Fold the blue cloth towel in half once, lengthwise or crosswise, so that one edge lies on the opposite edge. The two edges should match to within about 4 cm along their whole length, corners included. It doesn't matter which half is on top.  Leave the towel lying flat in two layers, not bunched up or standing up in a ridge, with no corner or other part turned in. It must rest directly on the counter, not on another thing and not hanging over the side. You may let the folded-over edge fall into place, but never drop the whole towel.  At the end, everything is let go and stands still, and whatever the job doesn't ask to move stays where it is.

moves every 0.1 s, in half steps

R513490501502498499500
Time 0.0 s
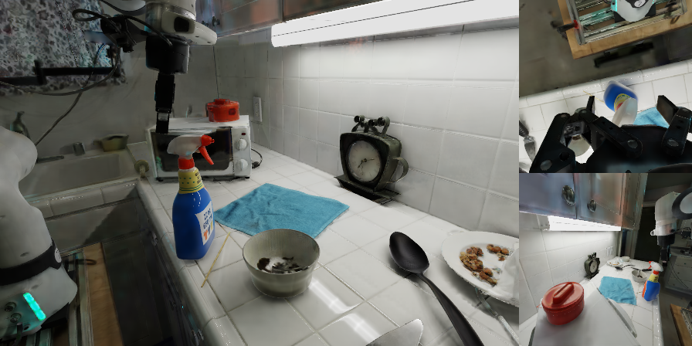C521 R449530390481597483469510594088e348459371

R524478501
R562454504510494496500
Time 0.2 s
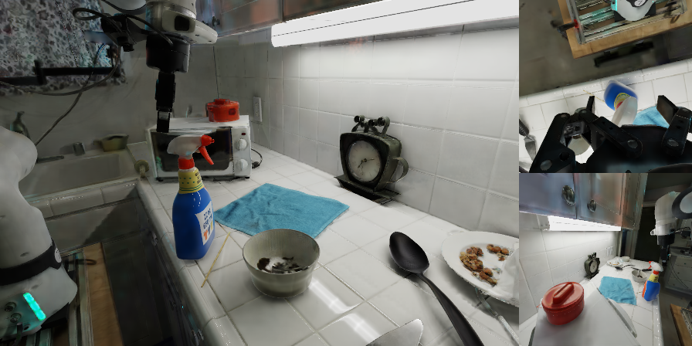C521 R450529390482597484468510594088e348459371

R596432506515490493500
R630432503522484491500
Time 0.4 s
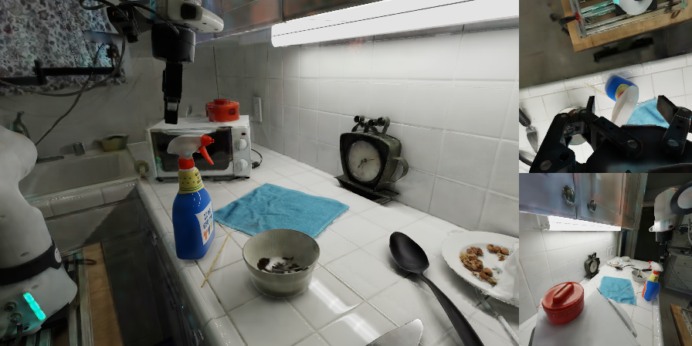C521 R456525390485598486466508594088e351458371

R653440502529482489500
R665478499531478485500
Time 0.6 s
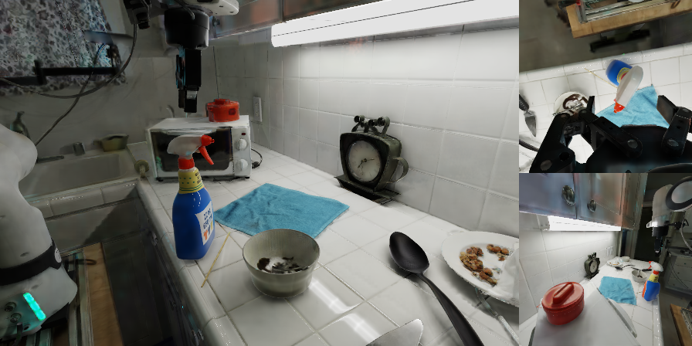C521 R466520390489599493462503593088e357457372

R670512496533476484500
R658554492530476483493
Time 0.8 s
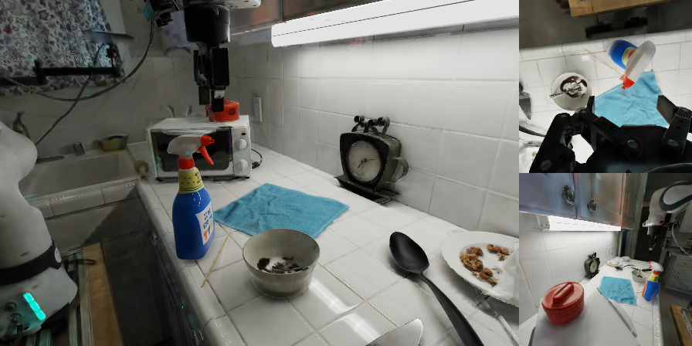C521 R478521390494600501457497590087e364456373

R646580491530476483493
R628604490525478484487
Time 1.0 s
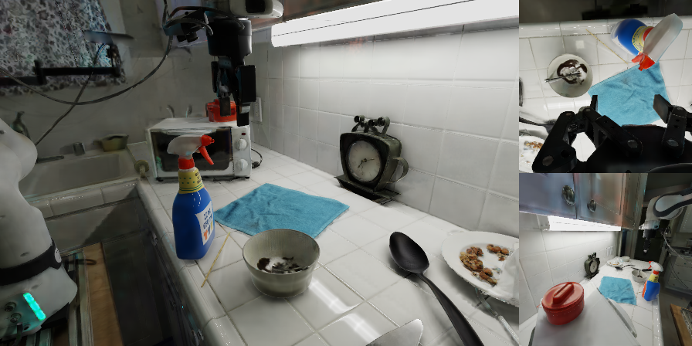C521 R488528389498600508452492587080e370456374

R615616491523478483493
R598628495519478485487
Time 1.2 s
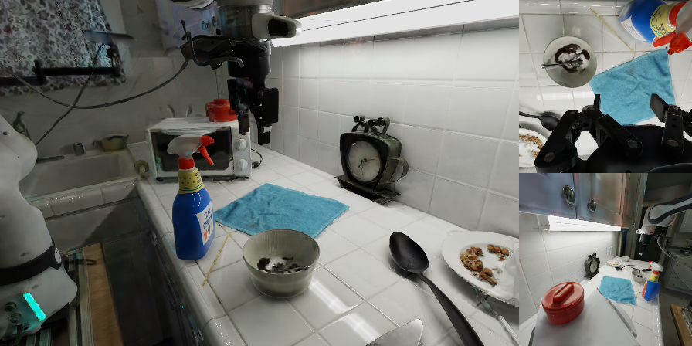C521 R497536388501599513447489584073e377456375

R586636498516478485493
R578640503513480487487
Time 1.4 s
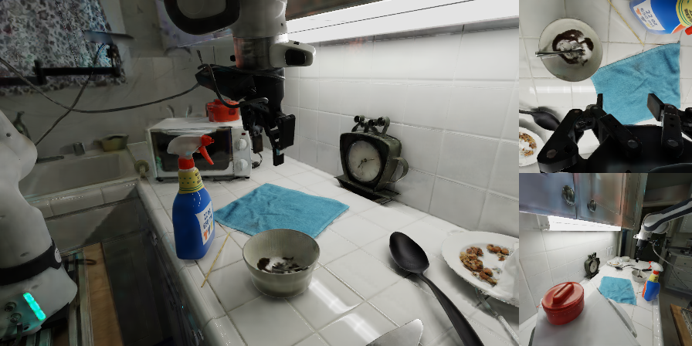C521 R503547388503598518443487581066e383457376

R574642508509480487493
R572642516504478491487
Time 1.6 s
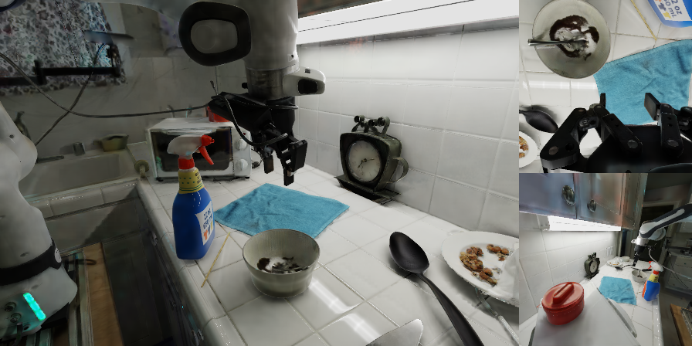C521 R508557388505598520439487578059e390458378

R573642525497478492493
R576632544488476496492
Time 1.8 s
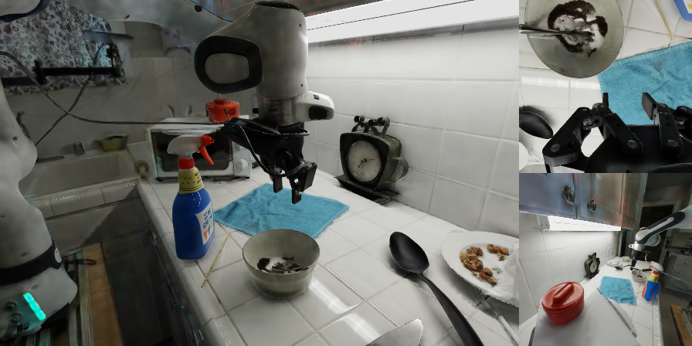C521 R512568390505598519435488575052e397461381

R582620566480474498500
R580584582473474503500
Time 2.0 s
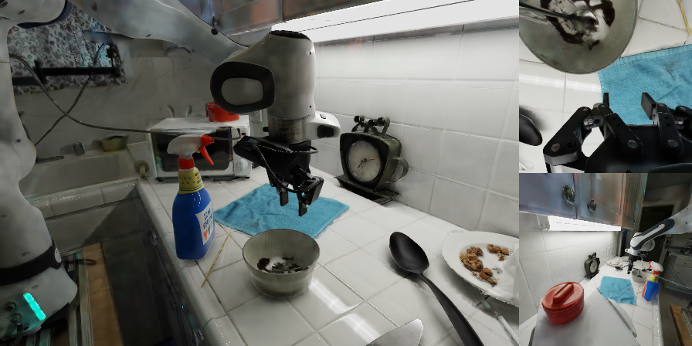C521 R516577395503599515430491571050e404464385

R579554583467476504500
R566524563472484504500
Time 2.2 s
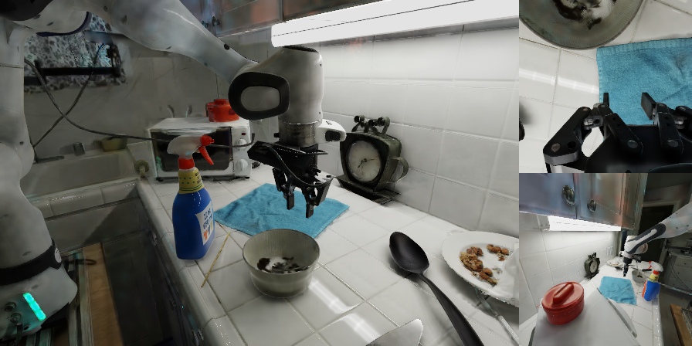C521 R521582402501600508425496566050e410468389

R548504543478492502500
R530496517486498504500
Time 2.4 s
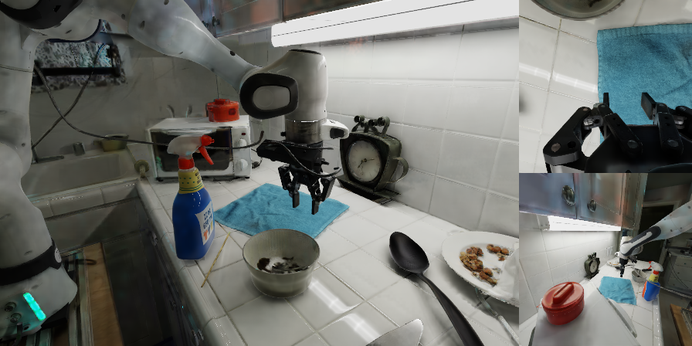C521 R524583406501600503423499564050e413470392

R515492498490500504500
R508492490493502504500
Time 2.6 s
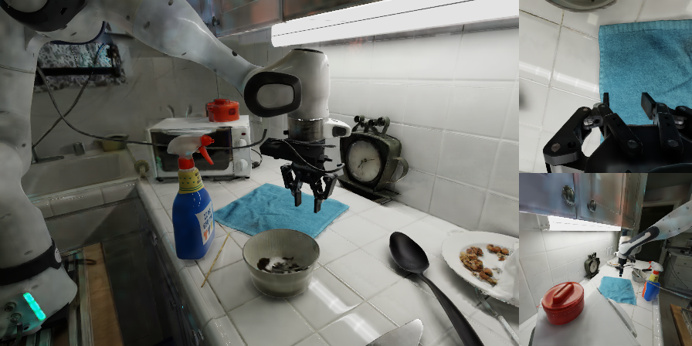C521 R525583407501600502423500564050e414471393

R504494488495502503500
R502496489495502503500
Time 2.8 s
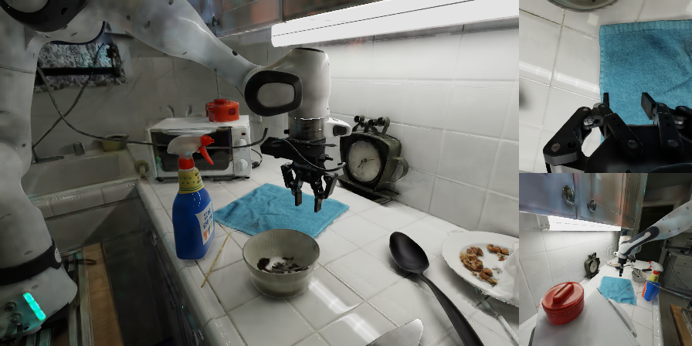C521 R525583407501600502423500564050e414471393

R502496489495502503500
R502498492
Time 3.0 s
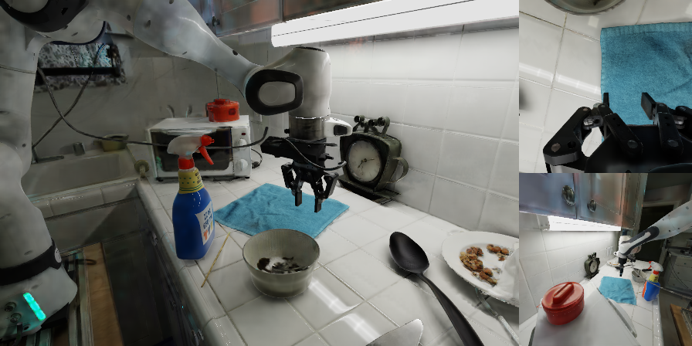C521 R525582406500600500423500564050e414471393

R502498496
hold
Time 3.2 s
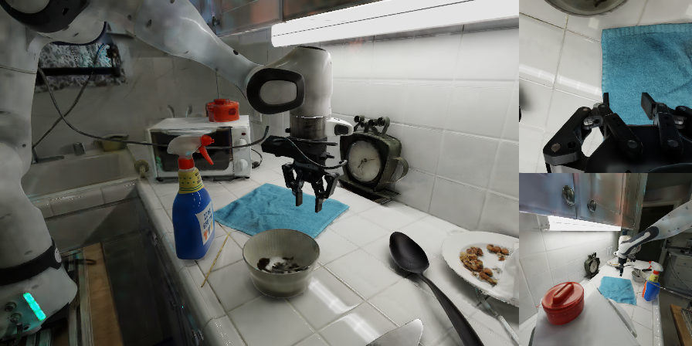C521 R526582405500600500424500564050e415471393

hold
hold
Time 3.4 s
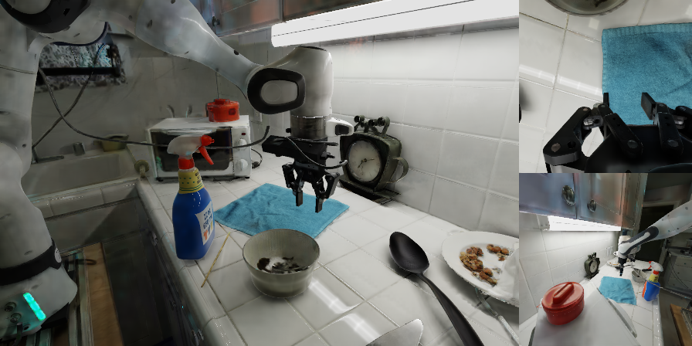C521 R526582405500600500424500565050e415472393

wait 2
R510508505
R524516511
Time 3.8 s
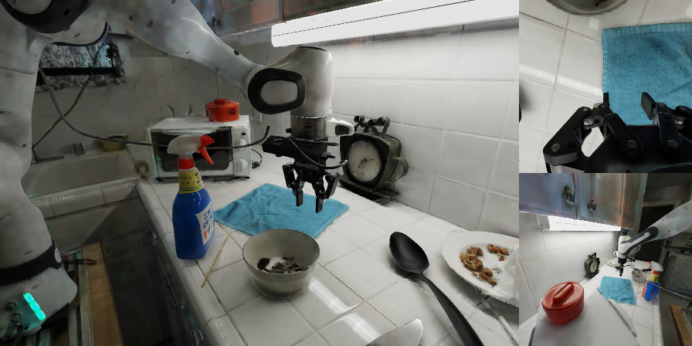C521 R526582405500600499424500565050e415472393

R540534518500496500500
R553548523
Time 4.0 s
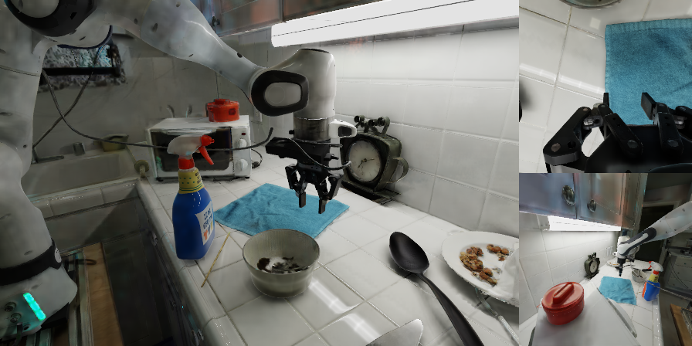C521 R528584406500600499423501564050e418474394

R554560525503494501500
R550566527504494500500
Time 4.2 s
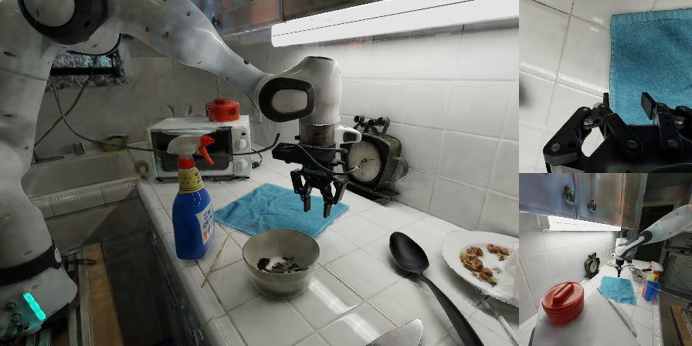C521 R532588407499600497423501564050e421477395

R540562522504494500500
R532554520506494498500
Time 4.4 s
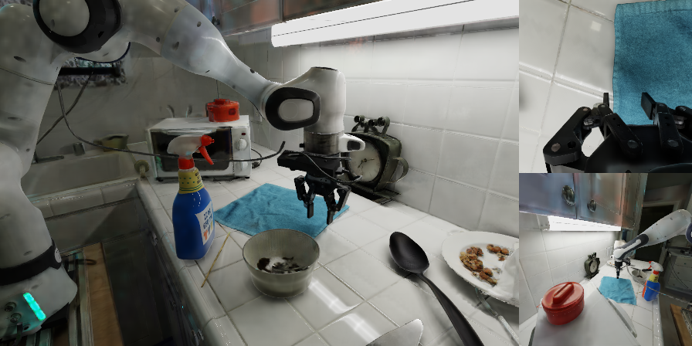C521 R533593408498600496422501563050e424480397

R525538517508496497500
R522524517508496495500
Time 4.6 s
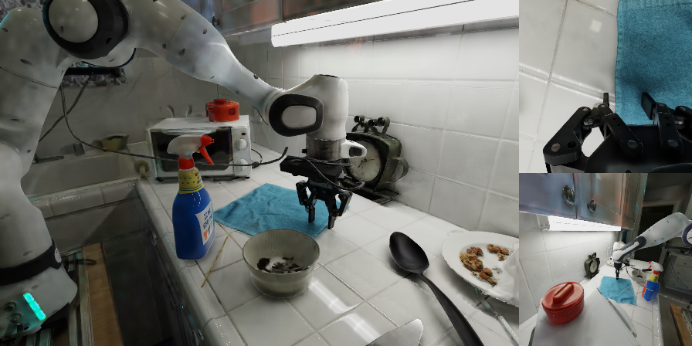C521 R534596408497600496422500563050e426482397

R519512514508496495460
R514506515508496495460
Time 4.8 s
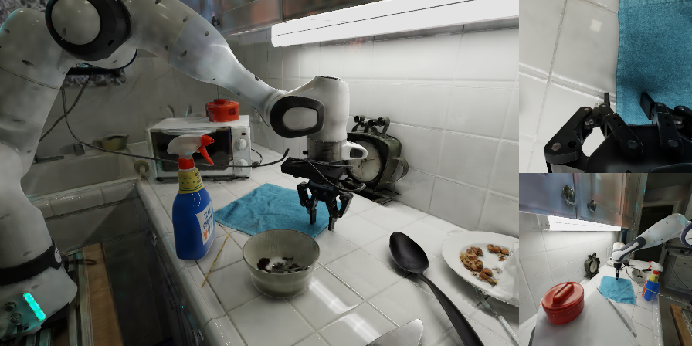C521 R535596408498600496422500563043e427483397

R513504513508496495460
R511508510508496495463
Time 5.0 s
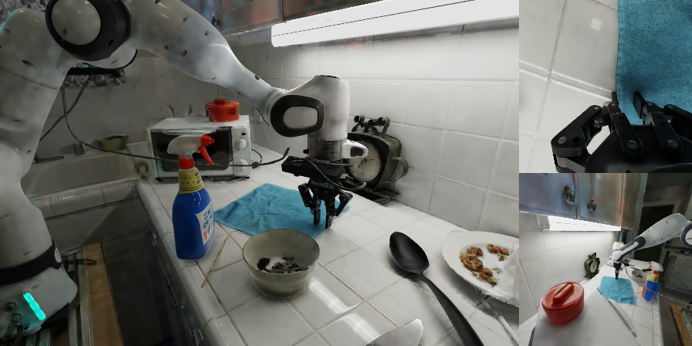C521 R535596408498600497423501563023e427483397

R510510508507496496472
R507510512507496496482
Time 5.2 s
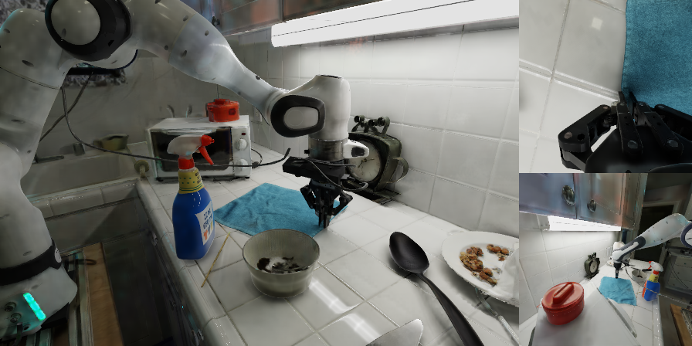C521 R536596408499600497422501563009e427483397

R503510512506496498491
R503508512505496497491
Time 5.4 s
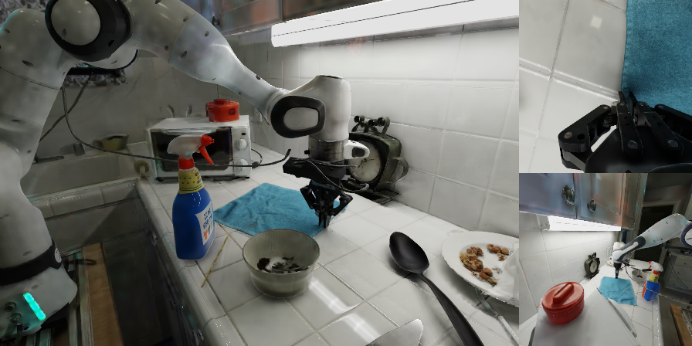C521 R536596408499600498422500562009e427483397

R502508511505498497491
R501508509
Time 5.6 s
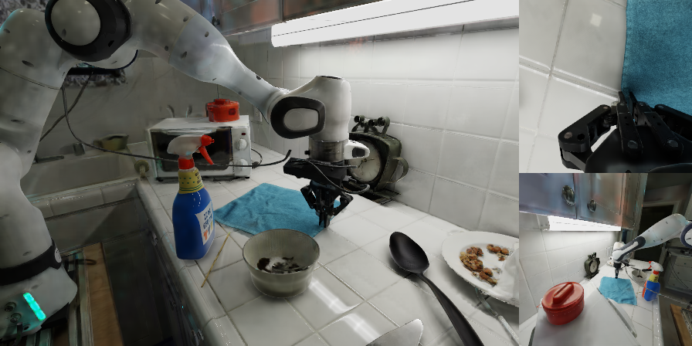C521 R536596409499600499421500562009e427483397

R500508507
R499508506
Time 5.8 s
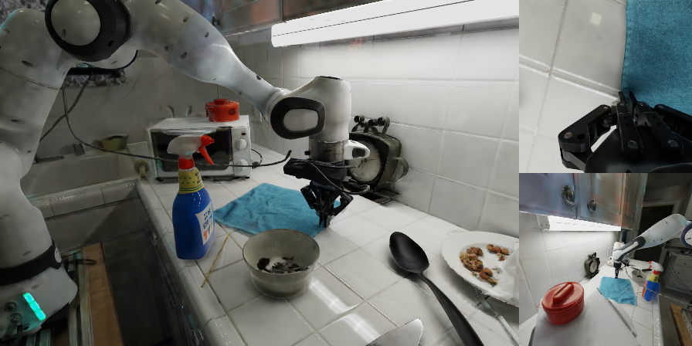C521 R537596409500600500421500562009e427483397

R499506506
R498506504
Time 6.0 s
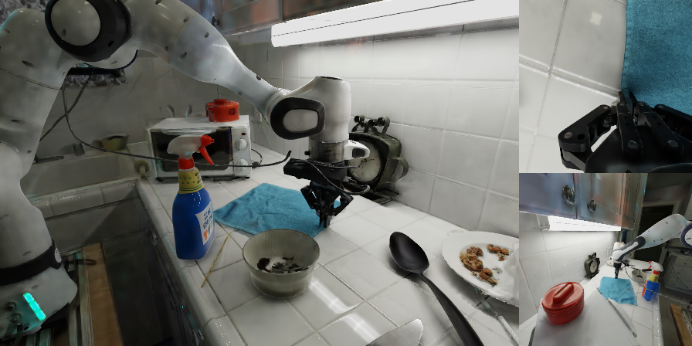C521 R537597409500600500421500562009e427483397

R498506504
R498506504
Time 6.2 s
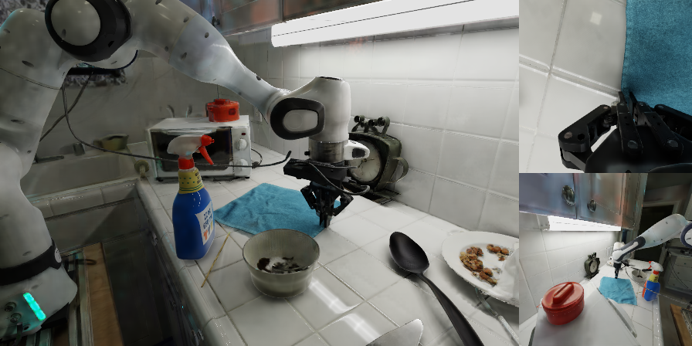C521 R537597409500600500421500562009e427483397

R498504504
R498504504
R498504504
R497504502
R497504502
R497504502
R497504502
R497504502
R495504503
R497504502
R497490502494500494491
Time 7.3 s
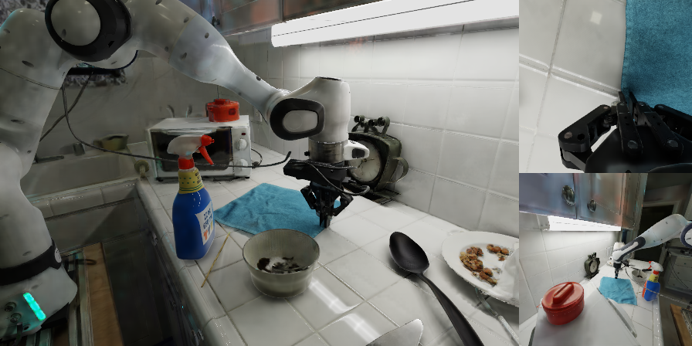C521 R537597409500600500421500562009e427483397

R497476502490500488491
R492444505478500473491
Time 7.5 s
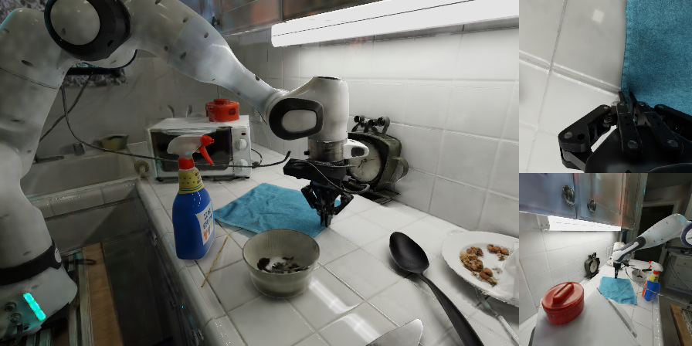C521 R538596410504600499421504561009e426482397

R484416505465502460491
R468392506458504453491
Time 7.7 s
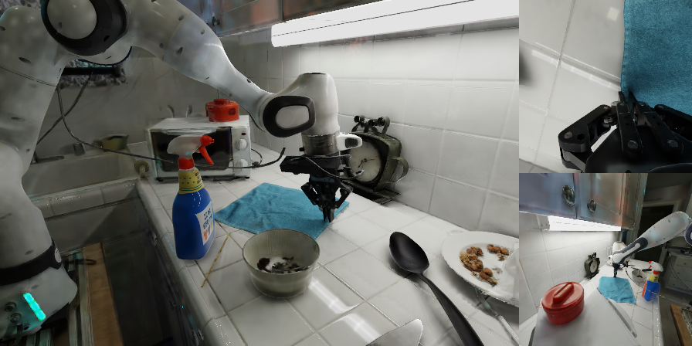C521 R540592412515598490421518559009e422480400

R449376506457506451491
R435370506459506450491
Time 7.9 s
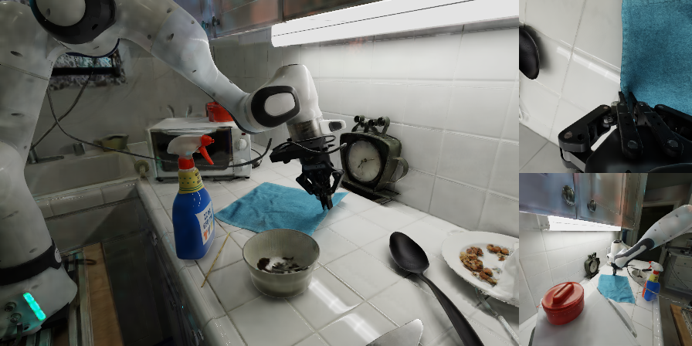C521 R539585415528594479424535555009e416475403

R427372504461508449491
R413374512462508448491
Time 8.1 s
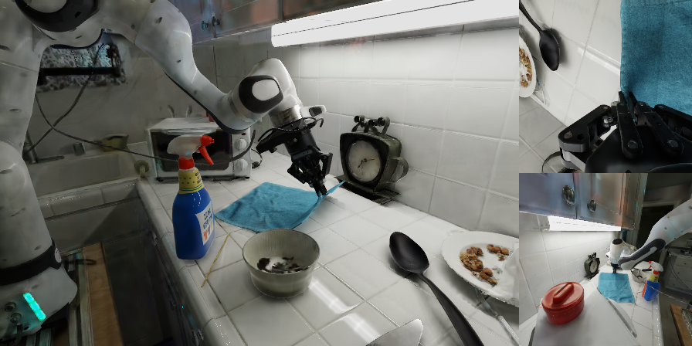C521 R535576418540586469430551550009e408470404

R405376522464508447491
R388384536472508456491
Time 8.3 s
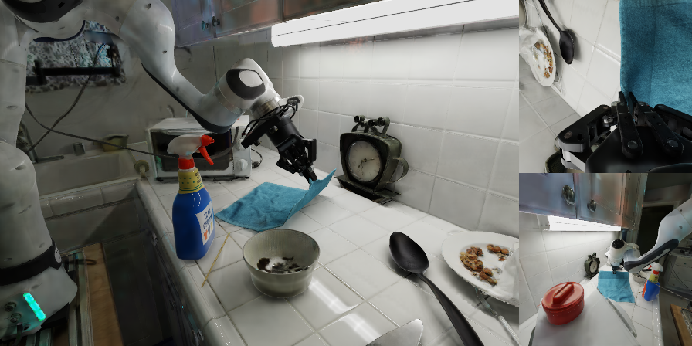C521 R529570423551577462437563544009e400466403

R378390542479510466491
R369408547489510483491
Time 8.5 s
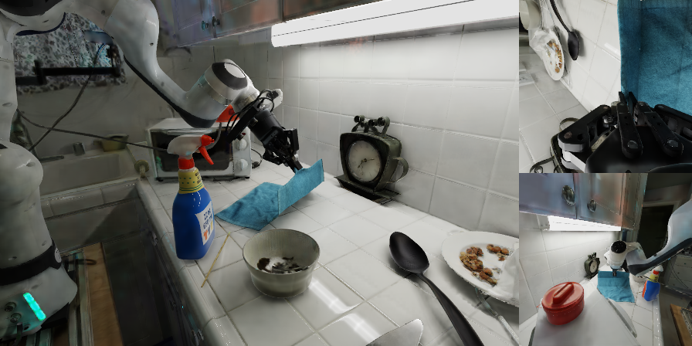C521 R520565431556572459441569541009e394463401

R368424550500510496491
R368456550511510510491
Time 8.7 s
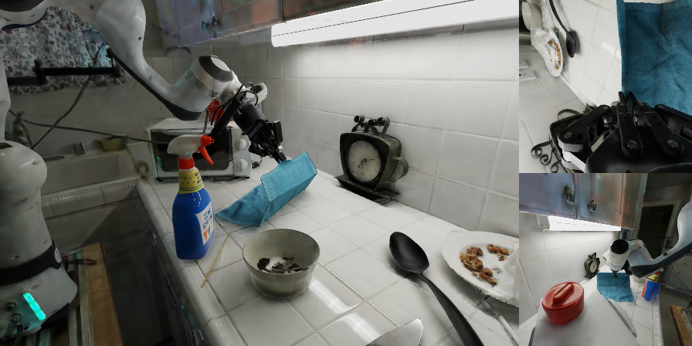C521 R510561438556573460440569541009e390461399

R368482550518512522491
R375520546524512530491
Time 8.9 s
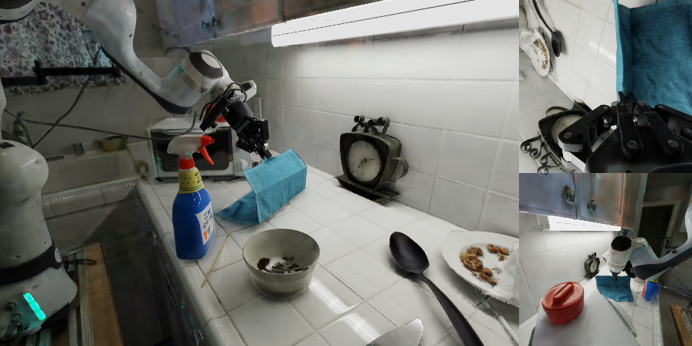C521 R501562446551578465437562547009e387460397

R383546543522510535491
R400576533525508539491
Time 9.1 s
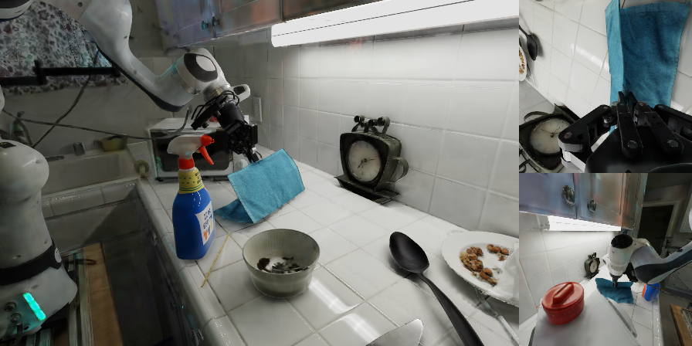C521 R491568452542586470432552552009e386460397

R417598529526504541491
R442608518528504541491
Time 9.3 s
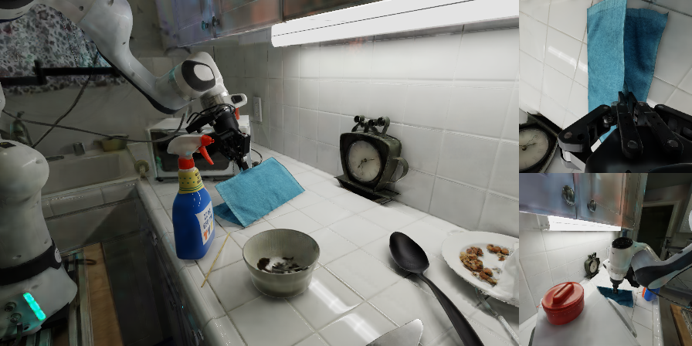C521 R484576456531592477427539556009e387460398

R464614506528504541491
R485596495524504534491
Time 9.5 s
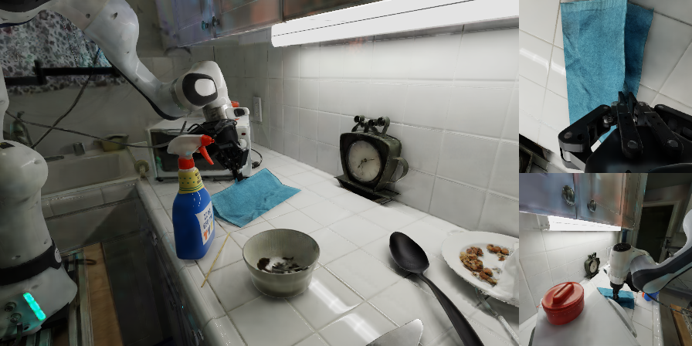C521 R480585458521597485424526559009e389461401

R500576488521502529491
R505548485513500520491
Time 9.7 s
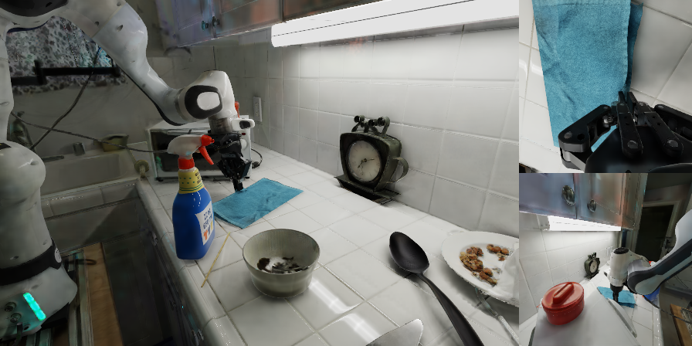C521 R479592458513599491422516561009e391463404

R504526488510500515491
R504504491505500508491
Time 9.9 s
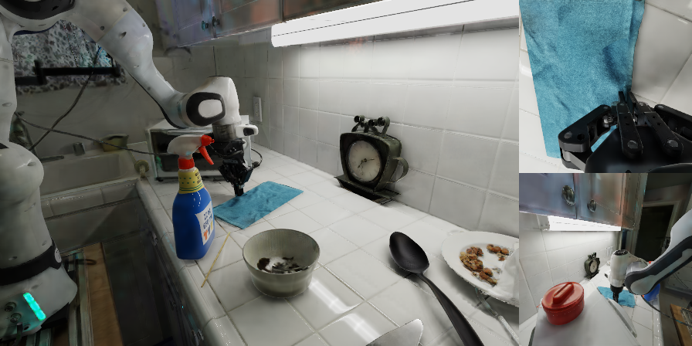C521 R480596457510599493422512561009e393464405

R503492493
R503486493
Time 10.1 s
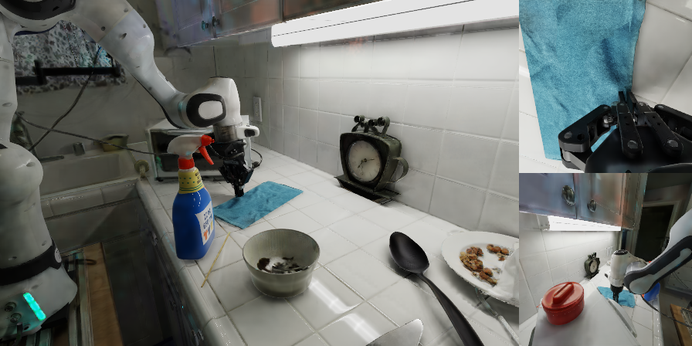C521 R480596457509599494422510561009e393464405

R503486493
R503486493
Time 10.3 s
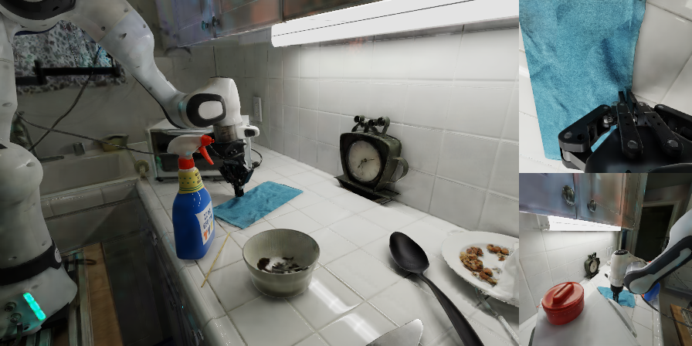C521 R480596457509599494422510561009e393464405

R503486493
R503486493
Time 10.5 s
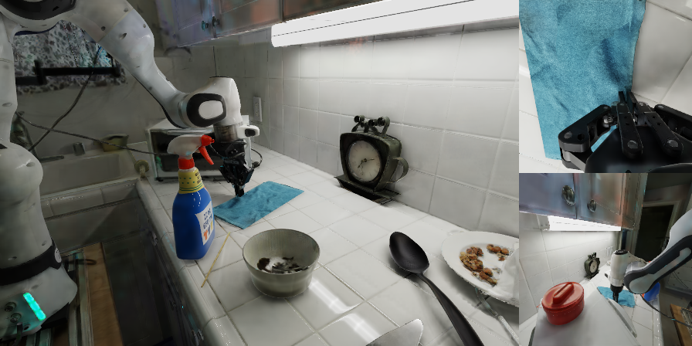C521 R480596457509599495422510561009e393464405

R500488493
R497490492
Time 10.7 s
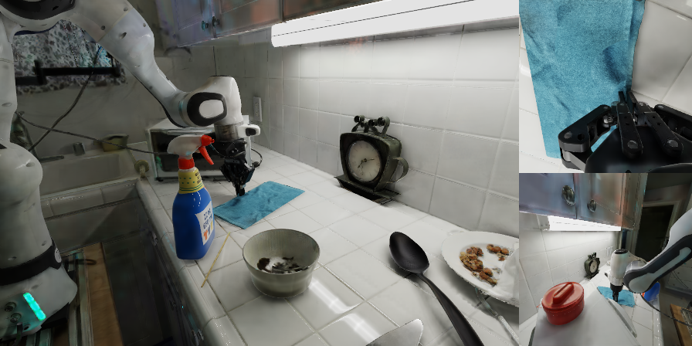C521 R481595457509599495422510561009e393464405

R496494493
R495496496
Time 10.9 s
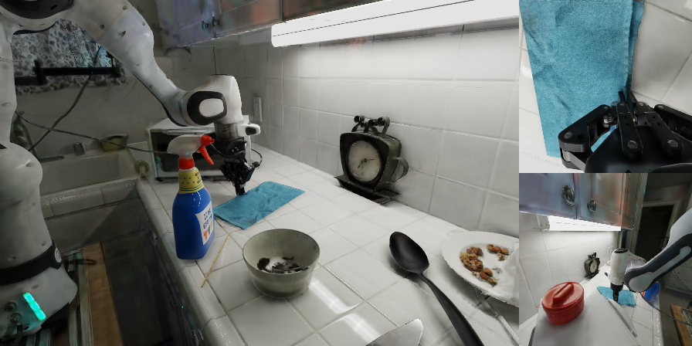C521 R480594457508599495422510561009e393464404

R495500496
R498500497
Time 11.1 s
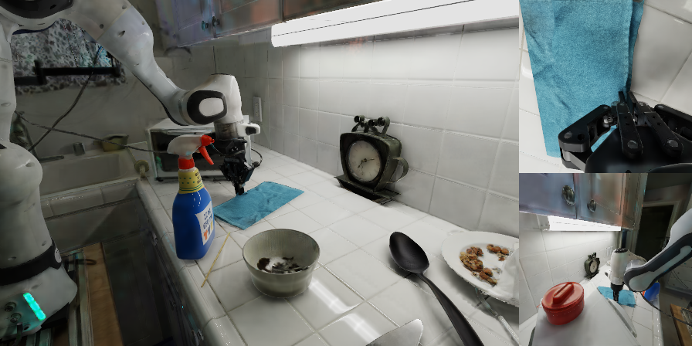C521 R480594457508600494422510561009e393464404

hold
hold
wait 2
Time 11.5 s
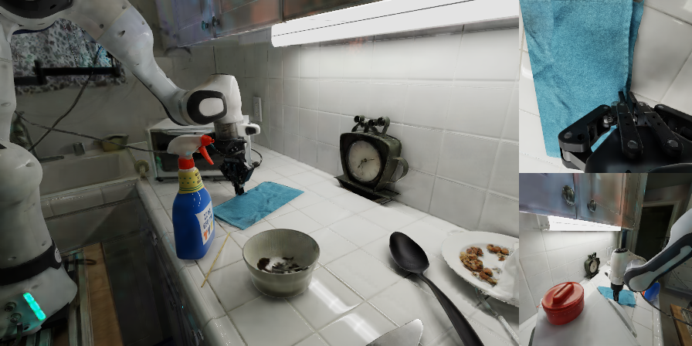C521 R480594457508600494422510561009e393464404

R500502500497500499537
R500502500497500499537
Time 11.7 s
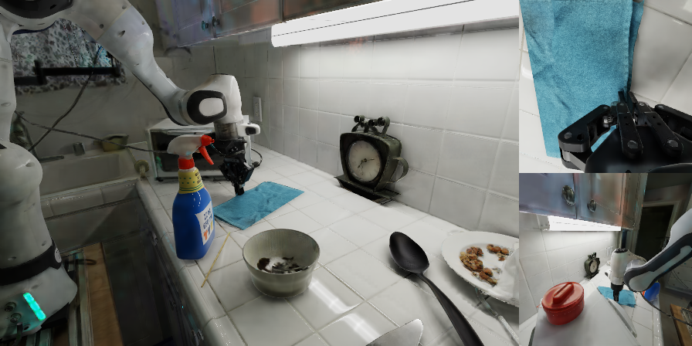C521 R480594456508600494422510561014e393464404

R502502499499500498536
R503500501499500498526
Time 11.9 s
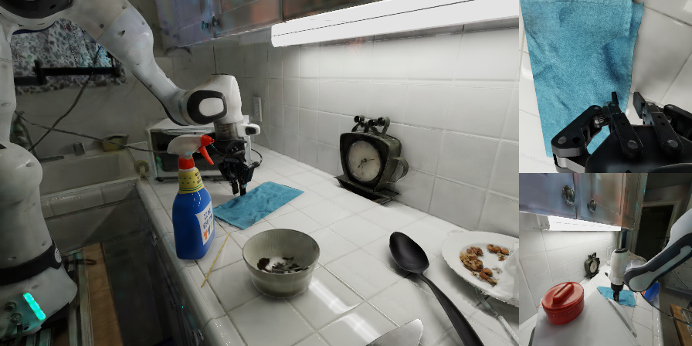C521 R480594456508600494421510561033e393464404

R503500501499500498517
R501500502499500498508
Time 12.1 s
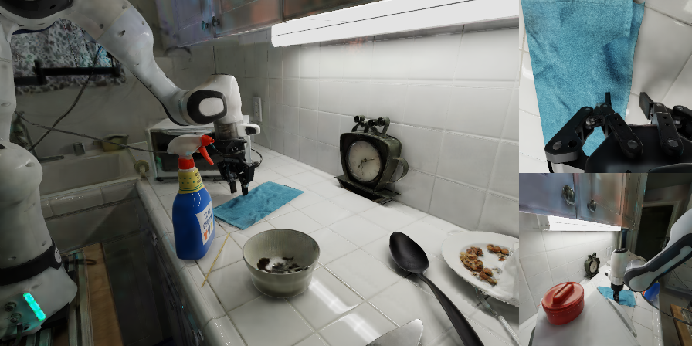C521 R480594456508599493421510561046e393464404

hold
hold
